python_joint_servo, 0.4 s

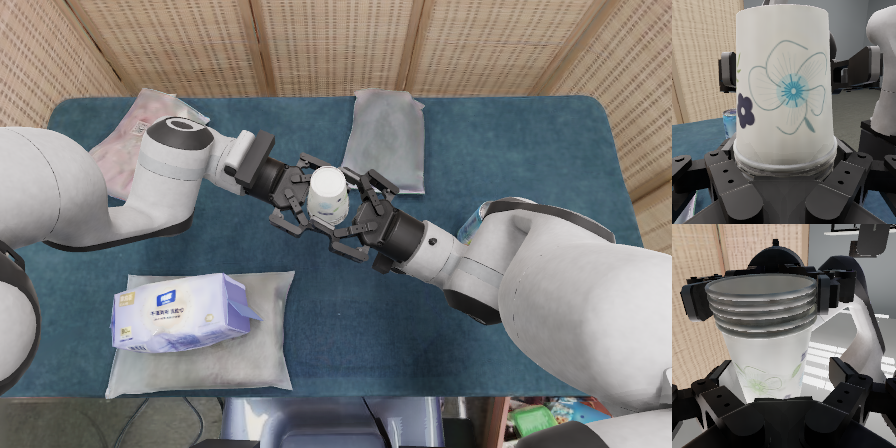R joints 28 19 -22 -146 126 78 -26, 494 16 273, 39 88 27, -92 40 1, 85. L joints 24 38 -26 -110 -59 94 98, 501 4 207, -35 -93 -10, -94 35 -2, 70. Camera 230 3 851, 35 0 -94, 3 -100 1
right.servo_j([0.484, 0.323, -0.390, -2.546, 2.194, 1.357, -0.450])
right.gripper.move(0.085)
left.servo_j([0.413, 0.657, -0.462, -1.926, -1.038, 1.637, 1.713])
left.gripper.move(0.070)

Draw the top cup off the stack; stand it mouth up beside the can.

right.servo_j([0.489, 0.371, -0.358, -2.492, 2.256, 1.374, -0.450])
left.servo_j([0.413, 0.655, -0.462, -1.926, -1.038, 1.638, 1.713])
